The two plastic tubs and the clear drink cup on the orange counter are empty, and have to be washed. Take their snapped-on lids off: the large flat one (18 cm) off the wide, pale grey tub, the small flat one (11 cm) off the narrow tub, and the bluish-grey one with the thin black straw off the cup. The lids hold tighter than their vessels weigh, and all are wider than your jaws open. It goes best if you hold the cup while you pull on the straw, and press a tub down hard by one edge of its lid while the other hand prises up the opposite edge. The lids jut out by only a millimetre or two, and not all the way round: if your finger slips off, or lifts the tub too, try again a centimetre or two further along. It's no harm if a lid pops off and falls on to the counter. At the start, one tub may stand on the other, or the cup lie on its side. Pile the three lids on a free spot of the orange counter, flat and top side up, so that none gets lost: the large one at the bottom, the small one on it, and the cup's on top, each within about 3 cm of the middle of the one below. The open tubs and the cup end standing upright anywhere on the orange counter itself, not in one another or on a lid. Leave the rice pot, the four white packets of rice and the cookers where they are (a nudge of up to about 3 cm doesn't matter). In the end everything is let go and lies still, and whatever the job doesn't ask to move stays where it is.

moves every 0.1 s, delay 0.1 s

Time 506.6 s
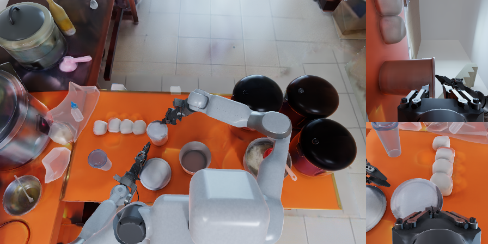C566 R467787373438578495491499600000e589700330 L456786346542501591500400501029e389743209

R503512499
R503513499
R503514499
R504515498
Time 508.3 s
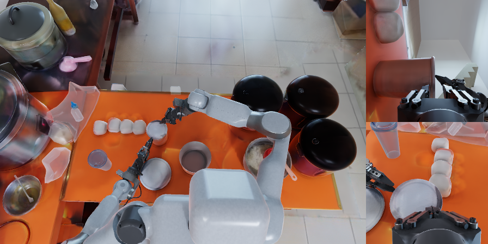C566 R466787374437577495491499600000e589701330 L459786353542501591500400501029e389748214

R506519496
R506519496
R506519496499500497500
R506519496499500497500
R507519496499500497500
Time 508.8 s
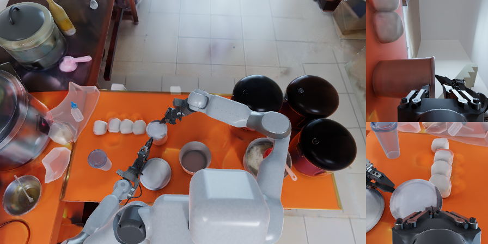C566 R466787374436577495491498600000e589701330 L459786353542501591500400501029e389749214

R507519496499500497500
R507519496498500497500
R507519496498500497500
R507519495499500496500
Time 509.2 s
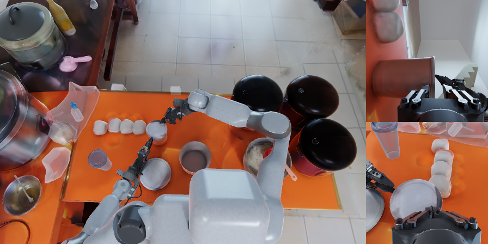C566 R466787374436577495490498600000e589701330 L459786353542501591500400501029e389749214

R507519495499500496500
R507520495499500496500
R507520495499500496500 L500500501
R507520495499500496500 L501500503
R507520495499500496500 L501499503
R507520495499500496500 L501499503
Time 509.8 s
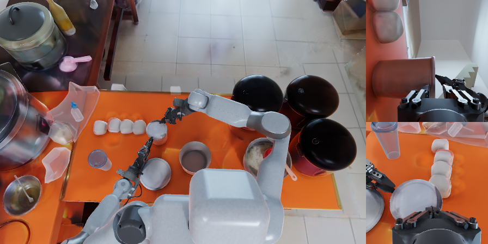C566 R466787374436577495490498600000e589701330 L459786354542501591500400501029e389749214

R507520495499500496500 L501499502
R507520495499500496500
R507521495499500496500 L500496500
R507521495499500496500 L500493500
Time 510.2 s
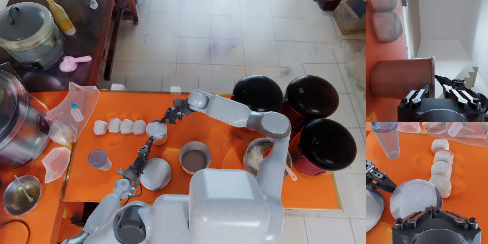C566 R466787374436577495490498600000e589701330 L459786354542501591500400501029e389749215

R507521495499500496500 L501491501
R507520495499500496500 L502491501
R508520495498500496500 L502489502
R508520495498500496500 L503487503
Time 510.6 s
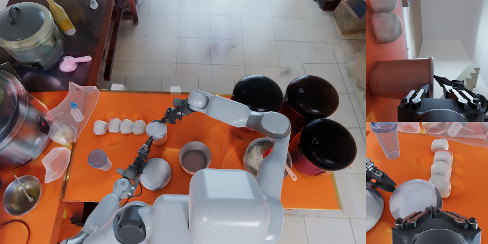C566 R466787374436577495491498600000e589701330 L459785354541503591501400503030e388748215

R507521494499500496500 L503488504500501501500
R507521494499500496500 L504490505498501502500
R507521492498500496500 L505493507495501503500
R508521491498500496500 L506494508493501504500
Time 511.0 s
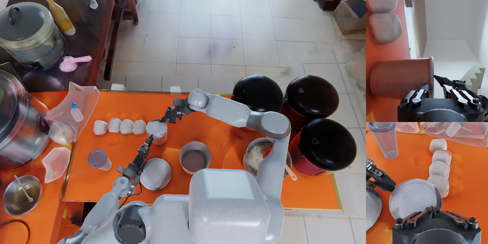C566 R466787375436577496491497600000e589701330 L460785356541510591504400509030e387747216

R508521491498500496500 L505493506496501502500
R508521491498500496500 L504492504500500501500
R508521491497499496500 L504494503501500500488
R508521490497499496500 L504495502501501500488
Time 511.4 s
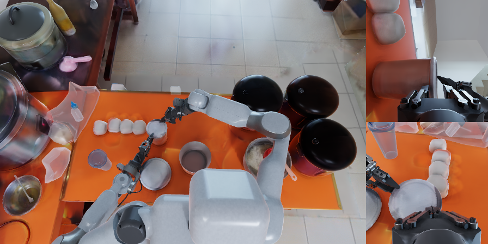C566 R466787375436577497491497600000e589701330 L461785358541516590507401514027e385746218

R507521490498499496500 L502497502502501500480
R507521490498500496500 L502497502502501499486
R507521490498500496500 L502495502502501499484
R508521490497499496500 L503492502502501499490
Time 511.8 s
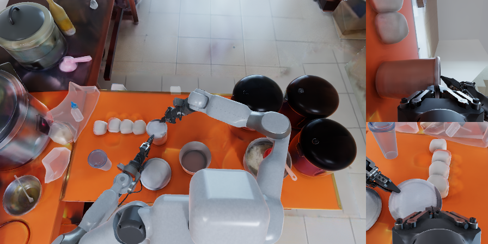C566 R466787375436577497492497600000e589701330 L460787358541517590507401515010e385746219

R508521490497499496500 L503492502502500499491
R507522490498499496500 L502492502502500500491e503503498
R507522490498499496500 L502492501
R507522490498499496500 L502492501
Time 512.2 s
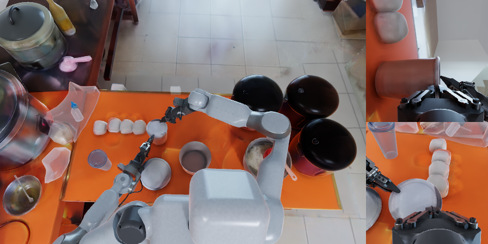C566 R466787375436577497491497600000e589701330 L461787358541516590507401515009e386747219

R507523490498499496500 L502493501
R507523489497499496500 L502494501
R507522489497499496500 L502494501
R507523489497500496500 L502495500
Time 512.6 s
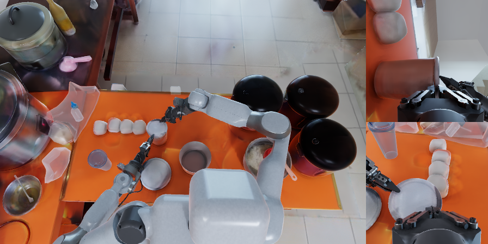C566 R466787376436577497491497600000e589701330 L461786358541516590507401514009e386747219

R507523489498500496500 L501497500
R507523488497499496500 L500502500
R508522488497499496500 L500503500
R508522488497499496500 L500503500
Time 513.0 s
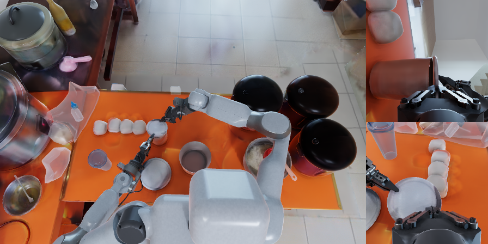C566 R466786376436576497492497600000e589701330 L461784358541514590507401513008e386747219

R507522488497499496500 L500503500
R507522488497499496500 L500503499
R507515490497499496500 L499503499
R507507492497499496500 L499502500
R506493497498499496500 L499499500
R502479502499499497500 L498497500
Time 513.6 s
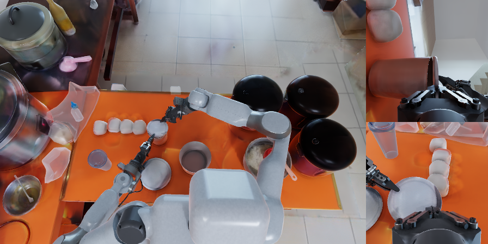C566 R468785375438578495491499600000e589700329 L462783358542514590506401512008e386746218

R499470504500500499514 L497485498
R498466503500501501507 L496479495497501501492
R499467494500502502512e508478494 L496481475495506503492
R502470486500502503507e514477491 L494485455493510504492
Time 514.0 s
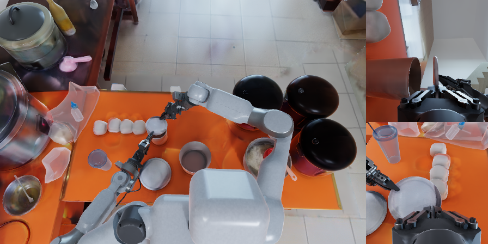C566 R467773375437577495492500600008e590694328 L462772355545514588507401512008e386739212

R505476482500502503516 L490498443492510505492
R505480482500503503512 L487507440492508505492
R503485484500502502513 L486512439492507505492
R502488488500501502507e507482492 L486512439492508505492
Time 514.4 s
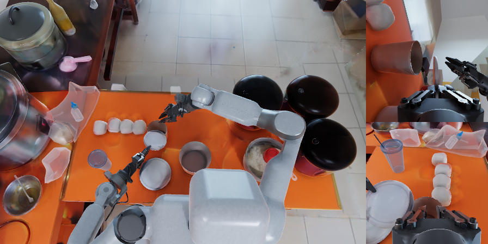C566 R468765367434575497495500600025e596688325 L459769330558523578515403517008e393721194

R502493495e500480494 L486521446492507504492
R504499500 L487530454493505504492e507457492
L488546465494503503492e488470509
L490560472494503503492
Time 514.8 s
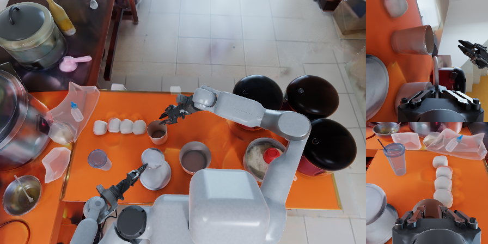C566 R468763366433574498496500600028e596683323 L456779311565530570522405520008e397710188

Re494488498 L490565479494502502492
Re493486498 L490564484495501501492e475513526
L492554489496500501492e476511526
L494546491495500502492
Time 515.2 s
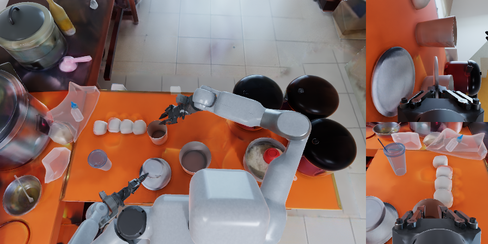C566 R468763366433574498496500600028e595681323 L455799306567532567524405522008e390713195

L495532494497500501492
L495524495
Re495490498 L494518496497499502492
Re495490498 L495513496497499502492
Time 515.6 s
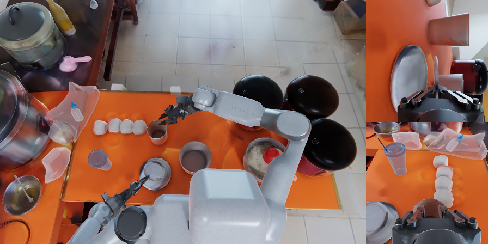C566 R468763366433574497496500600028e595680322 L455804306567532567524405522008e388716198

L496510496497499501492
L496509496
L496510496
L496510495
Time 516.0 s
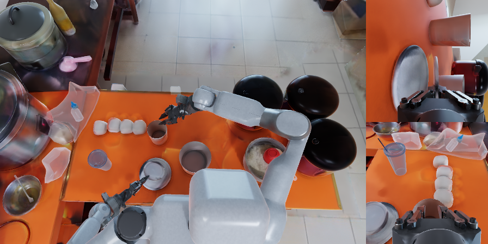C566 R468763366433574498496500600028e594678322 L454805306567533567524406523008e388716199

L497507496
L498504498
L499503498
L499502499
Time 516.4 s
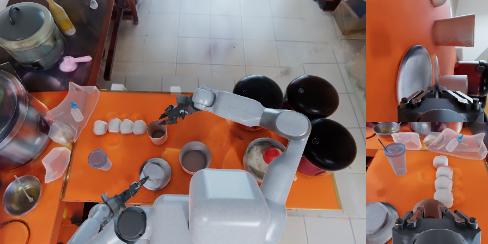C566 R468763366433574498496500600029e594678322 L454806305566534567524406524008e388716199

hold
hold
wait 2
L501503499
L501506499
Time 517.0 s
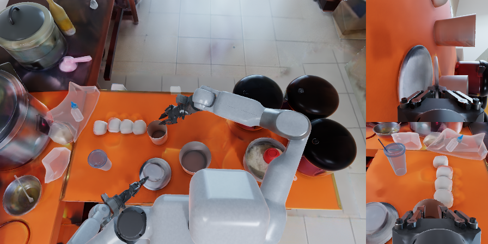C566 R468763366433574497496500600029e594678322 L454808305566535566524406525008e388716199

L500507501501500500514
L500506501
L499507501497500504511
L499508502493500508500
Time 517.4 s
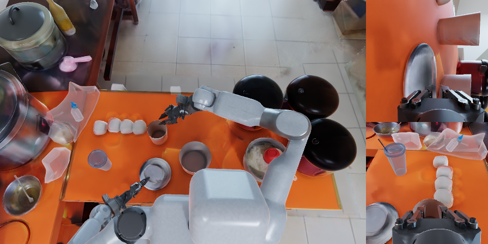C566 R468763366433574497496500600029e594678322 L453811304565538565527408528020e387716200

L501507502489500512509
L501509500485500515509
L499501497492501508507
L496495495499501502500
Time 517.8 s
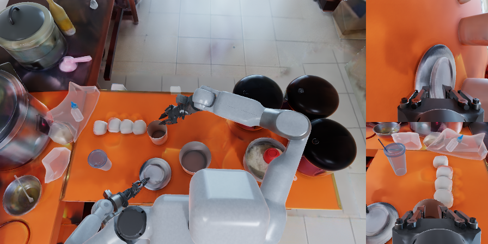C566 R468763366433574497496500600029e594678322 L453815304557559557541419541029e387712200

L490499490
L489498490
L490492492
L491487494
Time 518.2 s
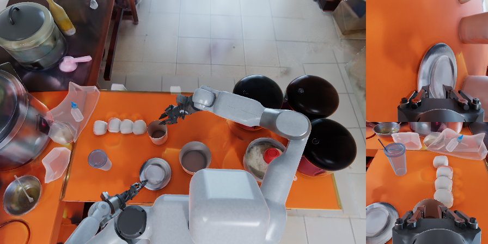C566 R468763366433574497496500600029e594678322 L448813299557560557542420542029e389707197

L495487497
L497489498
L499493500
L500497501
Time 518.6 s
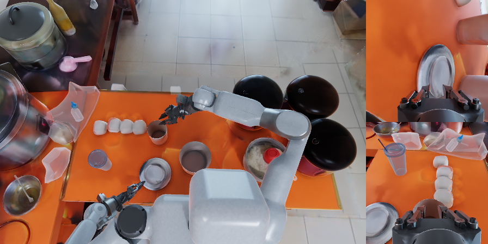C566 R468763366433574497496500600029e594678322 L447810298557560557542420542029e391705194

L500498501
L500498501
hold
hold
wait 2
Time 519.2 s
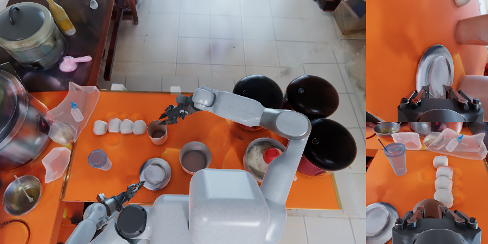C566 R468763366433574497496500600029e594678322 L447809298557559557543419540030e392703193

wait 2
L488496498504503504505
L475493495508506507505
L455490491512509513512
L442486488515513517509
L436485489516513518514
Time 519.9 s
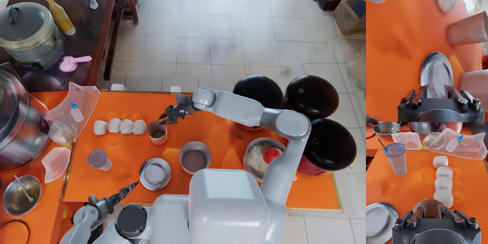C566 R468763366433574497496500600029e594678322 L430803295557557559562423514042e397701189

L435485491517513519510e517506484
L439488495517513519515e514518485
L441488504518512518511
L447491511518513518515
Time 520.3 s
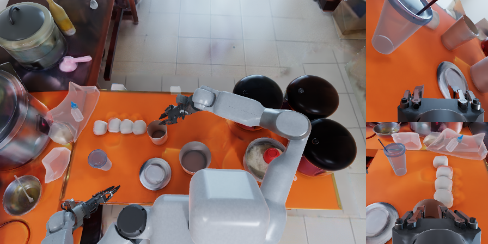C566 R468763366433574497496500600029e594678322 L409798293555555562578440485057e399704186

L451495515518514519510e491526507
L456498522518514519515e488531511
L457498528519513518511
L461500531518514518516
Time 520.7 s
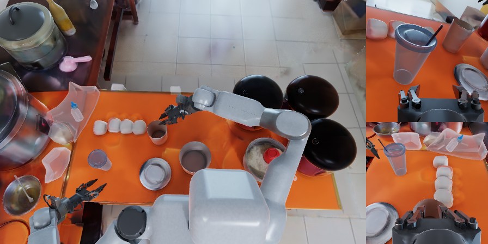C566 R468763366433574497496500600029e594678322 L392797302555552565583471453075e394713191

L461502531518514518511
L473506526514511513510
L482511521509507509505
L494514514504503505500
